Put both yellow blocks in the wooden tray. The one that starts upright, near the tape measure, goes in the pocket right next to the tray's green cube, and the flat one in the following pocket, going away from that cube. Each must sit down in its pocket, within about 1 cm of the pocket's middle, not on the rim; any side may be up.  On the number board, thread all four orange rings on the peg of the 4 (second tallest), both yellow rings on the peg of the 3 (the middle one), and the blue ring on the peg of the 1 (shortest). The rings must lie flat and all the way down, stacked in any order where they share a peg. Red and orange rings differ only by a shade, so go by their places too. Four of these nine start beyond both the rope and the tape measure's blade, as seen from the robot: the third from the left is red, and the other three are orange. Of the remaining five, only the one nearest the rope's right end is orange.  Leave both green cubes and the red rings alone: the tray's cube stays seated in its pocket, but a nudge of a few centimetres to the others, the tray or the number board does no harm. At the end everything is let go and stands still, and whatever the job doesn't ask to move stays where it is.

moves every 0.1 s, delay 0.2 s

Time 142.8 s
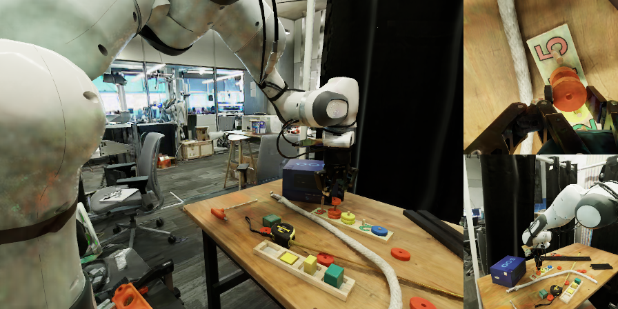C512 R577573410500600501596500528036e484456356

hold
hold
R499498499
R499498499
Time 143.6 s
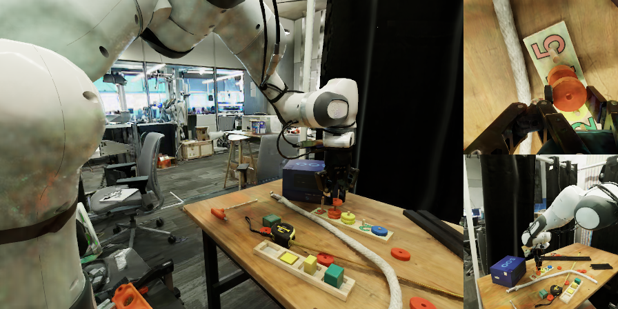C512 R578573410500600499596500527036e484456356

R499500500
hold
R499500501
hold
R499501501
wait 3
R500501500
R500502500
hold
R500502500
R500502499
R501502499
R501502499
R500503500
R500503500
R500502501
R501502501
hold
R501502501
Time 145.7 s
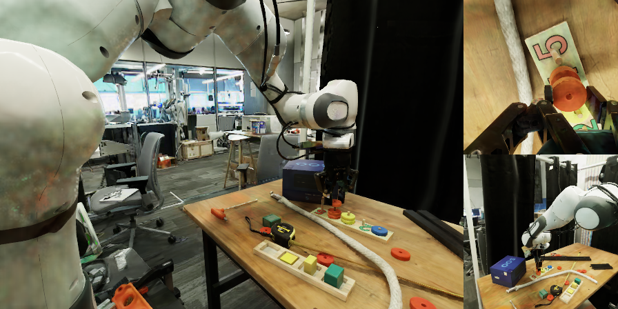C512 R577574410500600499596501527036e485457356

R501503501
R501503501
R501503501
R501502501
R501503501
R501502501
R501502501
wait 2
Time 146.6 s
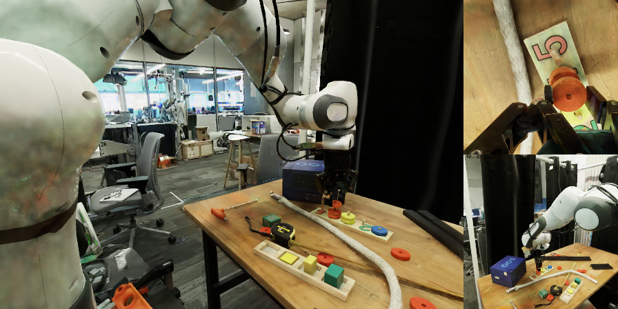C512 R578575410500600499596500527036e485457357

R500497501
R500497501
R500497501
R500497501
R500498501
R499498500
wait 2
R500502500
R501504501
R502506502
R501509501
R501511501
R500512500
R500513500
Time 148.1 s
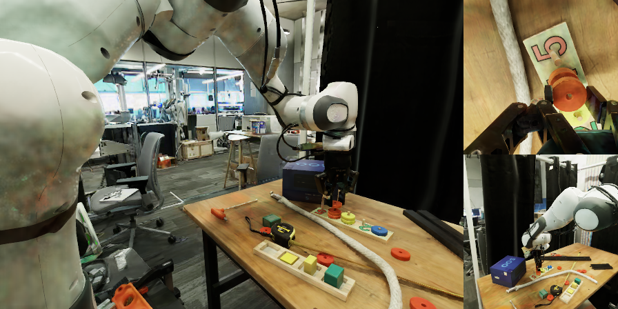C512 R578576411500600500596500527036e485458357

R501511500500499500517
R501510500500499500517
R501508500500499500517
R502507500500499500511
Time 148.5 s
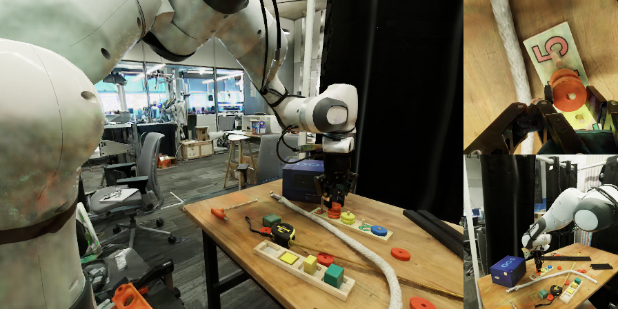C512 R577577410499600500596501527042e485458357

R502507500
R502506500
R502505500
R502503501
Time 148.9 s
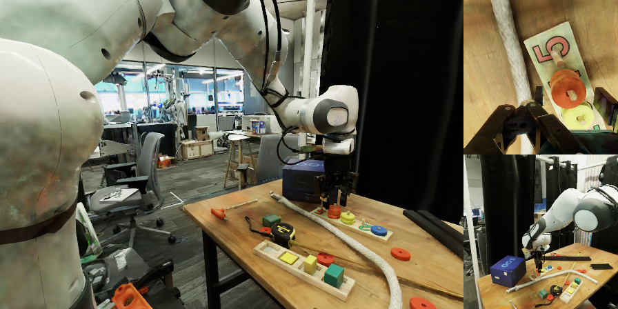C512 R577578410499600500596501527053e486458357

R501501501
R501499501
hold
hold
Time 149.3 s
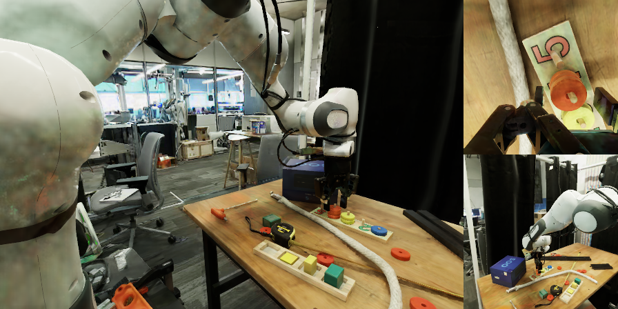C512 R578579410500600500596500528053e486459357

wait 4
R499489500
R499479499
R496472488500499500500
R493467474499498501500
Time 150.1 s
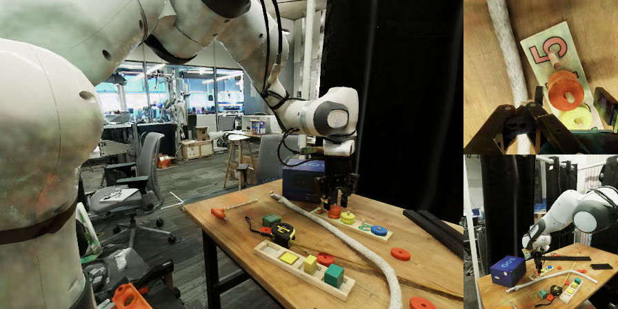C512 R579578411500600501596500528053e486458357

R488471458499497501500
R483477447498496501500
R479484442498496501500
R477489441498496501500
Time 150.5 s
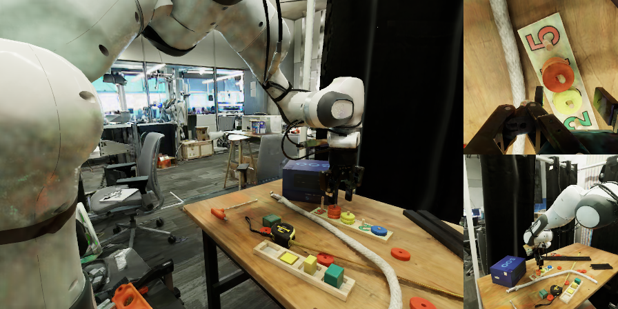C512 R580571405500600502595499530053e485454354

R477492441498495500500
R477494442499495500500
R478494442499495500500
R478493442499495500500
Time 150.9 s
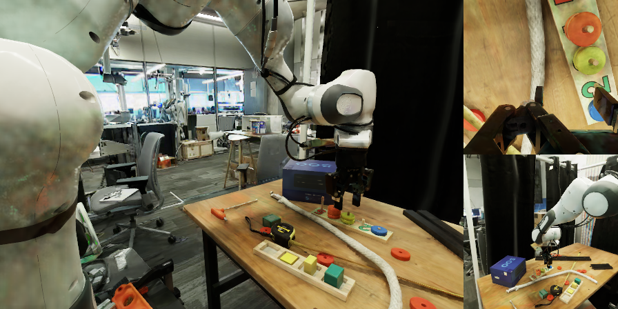C512 R578570390500600501594500533053e483446348

R479492443499495500500
R478492444500495500500
R478493444500495500500
R478493445500495499500
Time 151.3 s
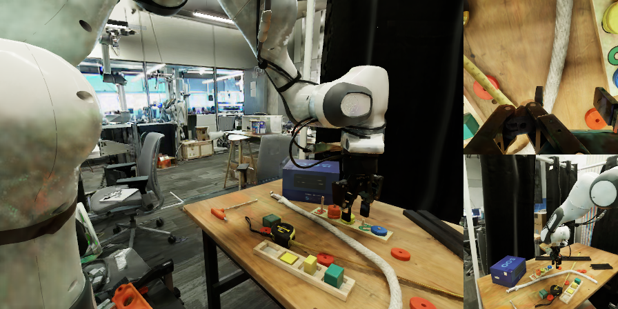C512 R575570375499600500593501537053e481441342

R478493445500495499500
R478493446500495500500
R478493447500495500500
R479493447500495500500
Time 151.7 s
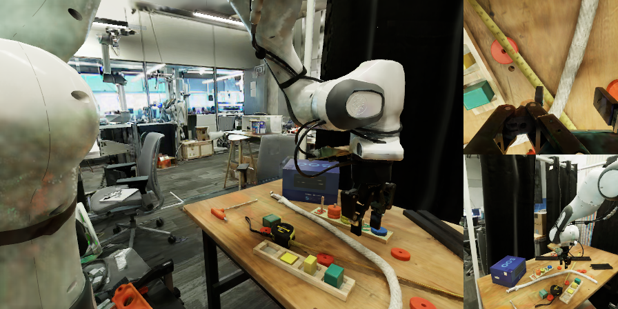C512 R573570360500600500591500540053e480436336

R479494447500495500500
R479494448500495500500
R478495448500495500500
R478495448500495500500
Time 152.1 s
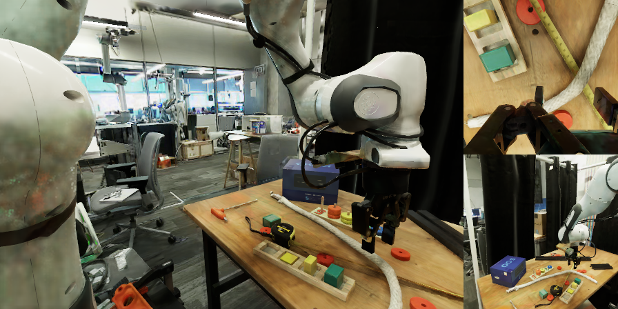C512 R570570345499600500590501544053e479432329

R479496450501495499500
R479500452501495499500
R480503456501495500500
R481506462500495500500
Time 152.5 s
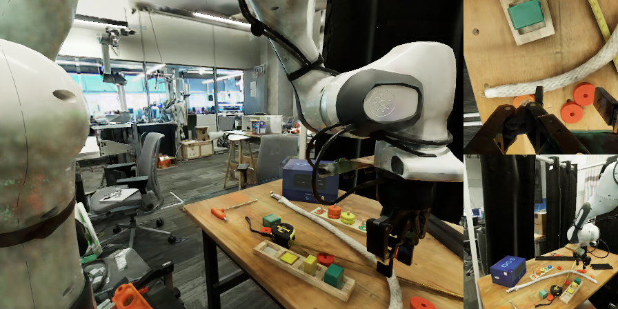C512 R568570330500600500588500547053e479430324

R483505470500496500500
R485508479500497500500
R487510487
R489511491501498499500
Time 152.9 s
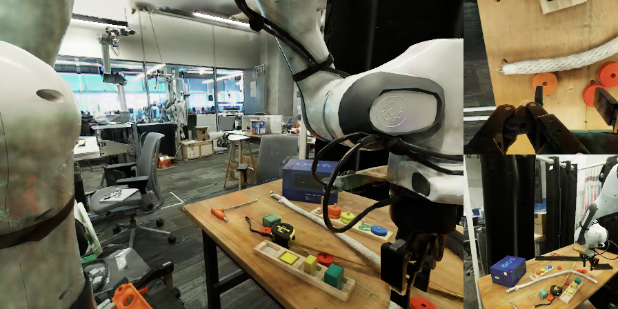C512 R566573320499600499587501550053e479429320

R491512494
R492512494
R492512493500498500500
R493512493
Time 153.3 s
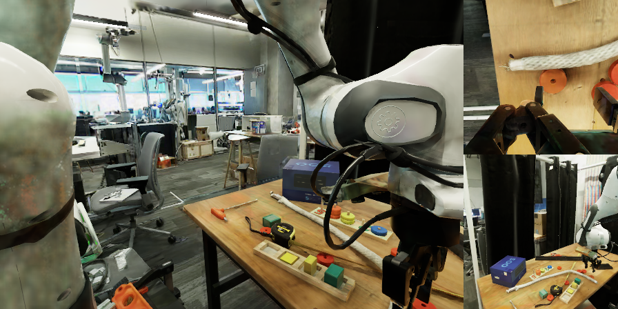C512 R564575318500600500586500551053e480429320

R493512493
R494510494
R494508495
R494505497
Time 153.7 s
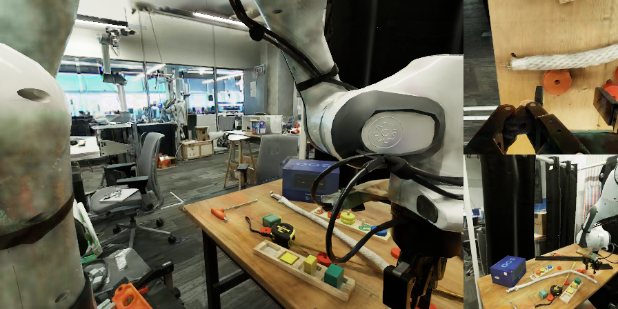C512 R564578317500600500585500553053e482430321

R495503498
R495502498
R495502498
R495502498
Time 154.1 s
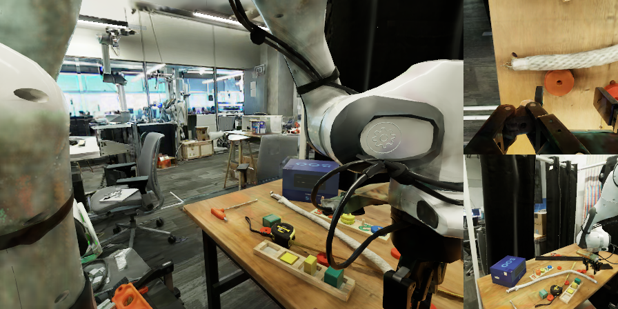C512 R564578317500600500585500553053e482430321

R495502498
R497500499
hold
hold
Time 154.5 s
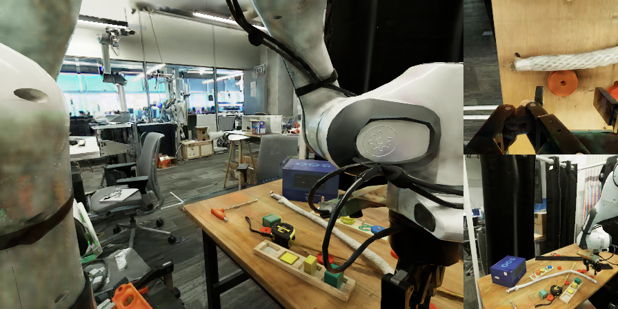C512 R563579316500600499585501553053e482430321

hold
hold
hold
hold
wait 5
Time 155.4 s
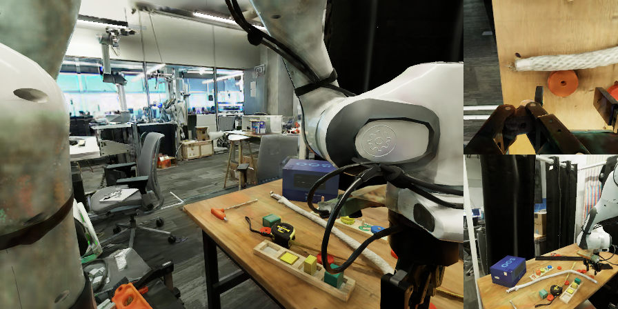C512 R563579316500600500585500553053e482430321

hold
R498501500
R499503500
R501505500
R502507500
R502509500
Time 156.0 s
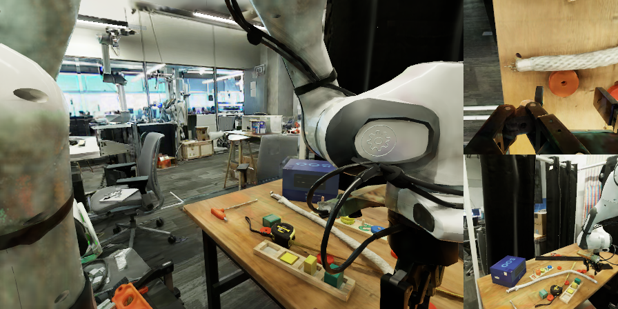C512 R562579316500600500585500553053e482430321

R503511500
R503512499
R504514498
R504515498
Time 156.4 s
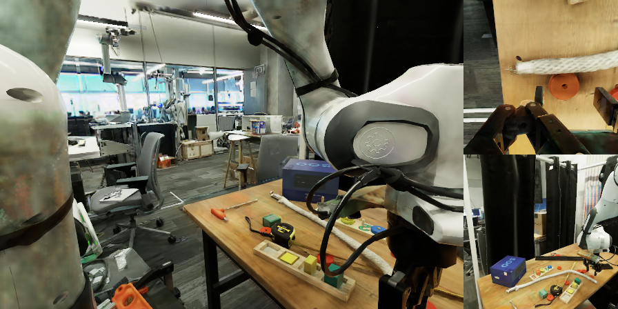C512 R562580317499600501585500553053e483431321

R505516498
R505516498
R505516498
R505515497
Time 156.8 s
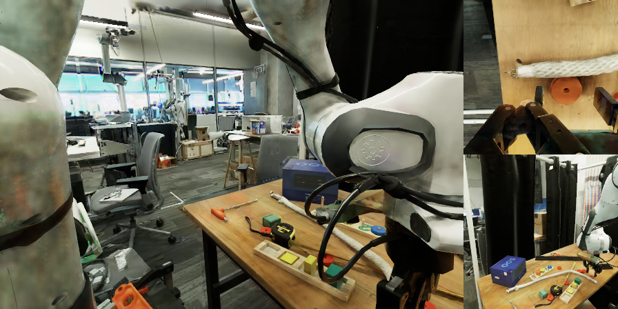C512 R561582317499600502585500553053e484431321

R505515497
R505515497
R505513498
R505511498
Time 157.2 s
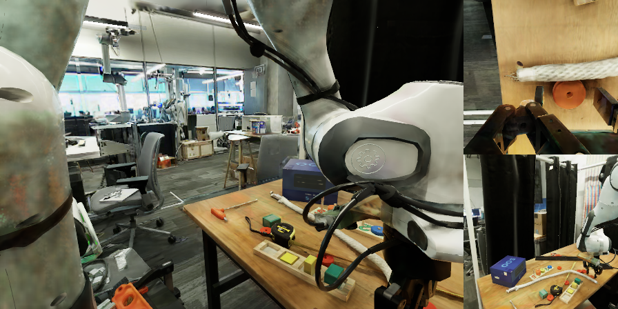C512 R561584317499600501585500553053e485432322

R506509498
R506508498
R506507499
R506507499
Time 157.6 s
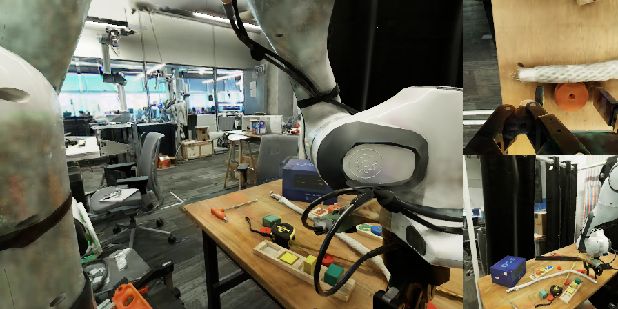C512 R561585317499600501585500553053e486433322

R506507499
R505506500
R503505501
R502503501
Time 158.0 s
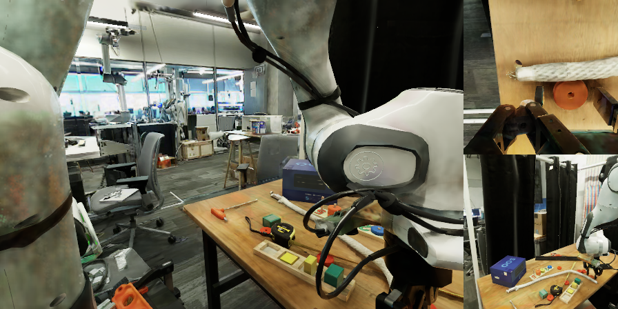C512 R562586316500600500585500553053e487434323

hold
R501498499
R501496499
R500497499
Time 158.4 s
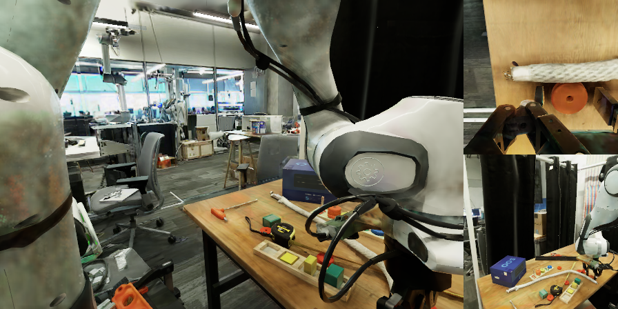C512 R562588316499600499585501553053e488435324

R499497499
R499497500
R499497500
R499497500
R498497500
R498497500501500500460
R498498501500500500460
R497499500500500500460
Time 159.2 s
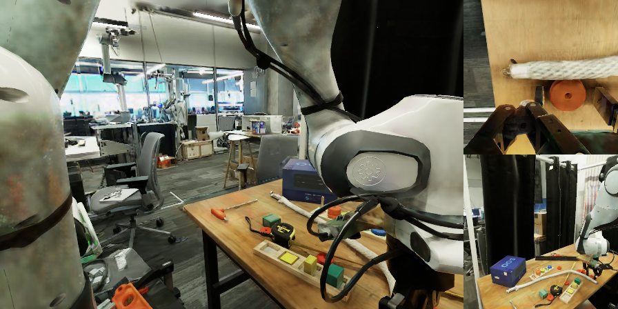C512 R563587316500600500585500553050e488435324

R497500500500500501460
R496500500500500501465
R496500500500500501465
R497500500500500501465
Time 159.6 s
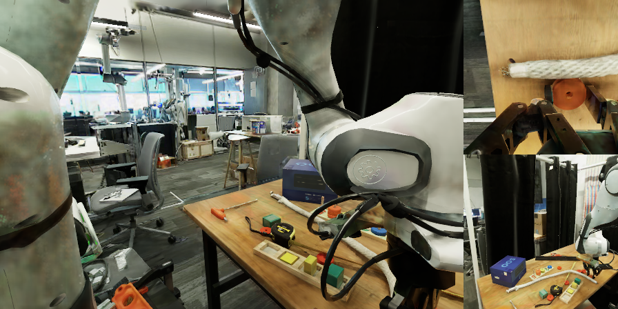C512 R563587316500600500585500553036e488435324

R498500500
hold
hold
hold
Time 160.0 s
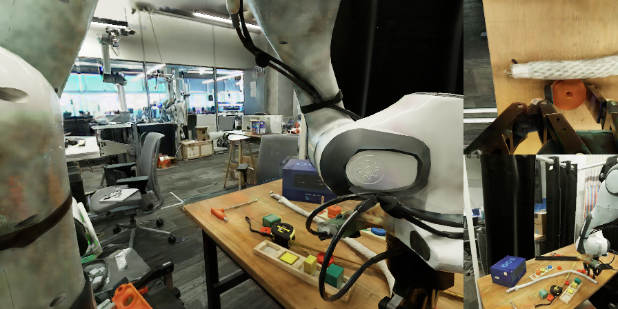C512 R563587316500600500585500552036e488435324

R501499498
R503497496
R504485496
R504473498
R505458506
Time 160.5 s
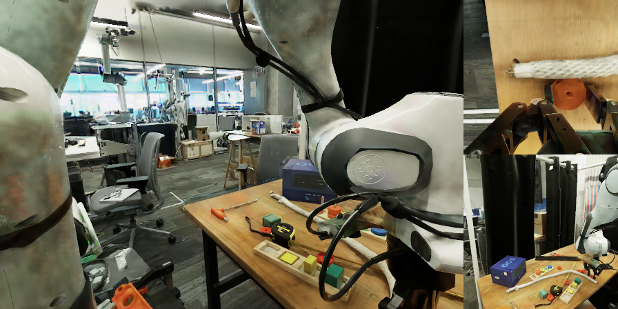C512 R562586315499600500585501552036e486434323

R504447515
R504452529
R504461539
R505472542
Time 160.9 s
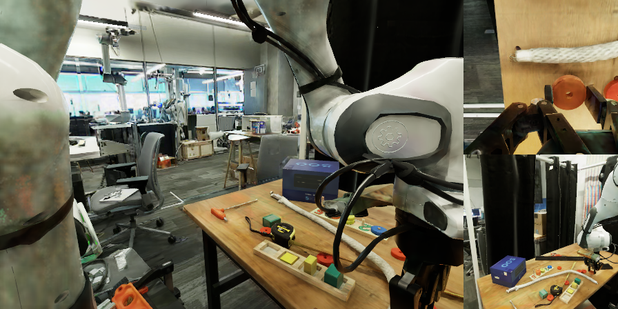C512 R564574317499600500584501554035e481429320

R507484544
R511491545
R514496546
R514499535497501499490
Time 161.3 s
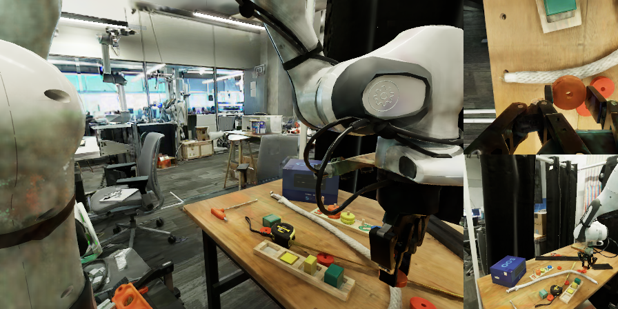C512 R564567330499600502584500554035e475426318

R516502536497501499490
R517504538497502499490
R518505544497502499490
R517506537497502499490
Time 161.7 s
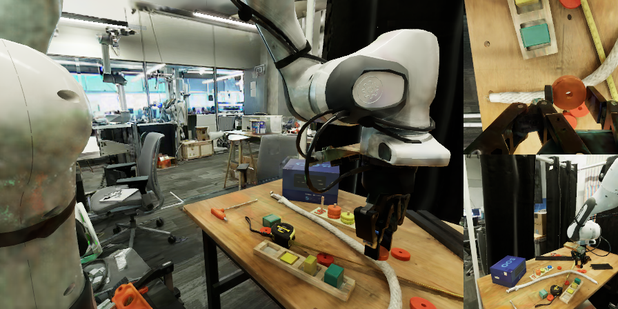C512 R565565341499600502584499554035e475427321

R517507540497502500490
R517508543498502500490
R518508549
R516508540
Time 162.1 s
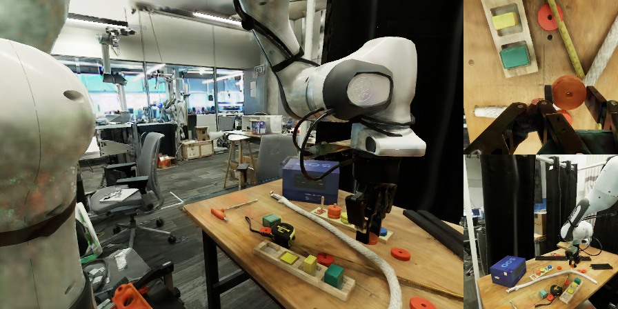C512 R567565352499600501584500555035e476429326

R516509542
R516509545498503500490
R516508551
R515508543
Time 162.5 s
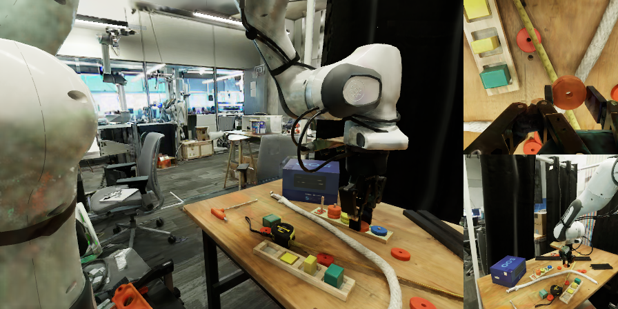C512 R569564363499600501584500555035e477432331

R515510545
R515511547
R515510553
R513510544
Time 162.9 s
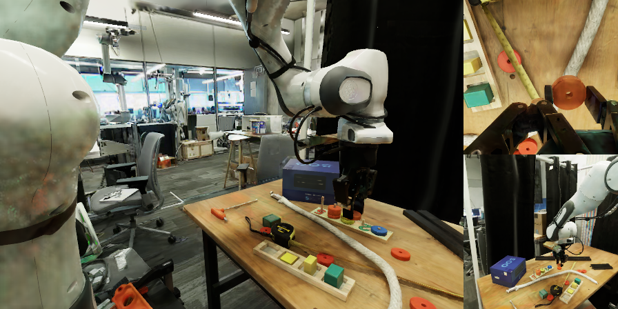C512 R571564374500600500584500554035e478435336

R513511546
R514512548
R515511554
R513512545
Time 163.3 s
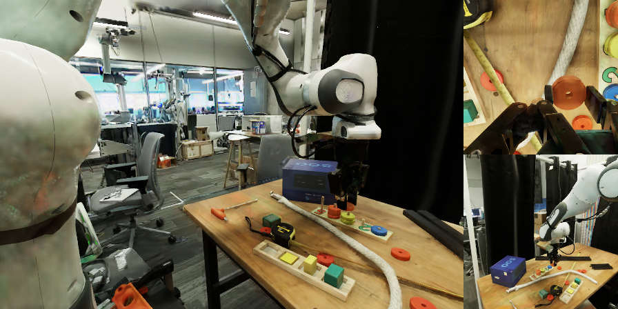C512 R573564385500600500584500554035e480439341

R512514546
R511516544
R511516544
R510517542
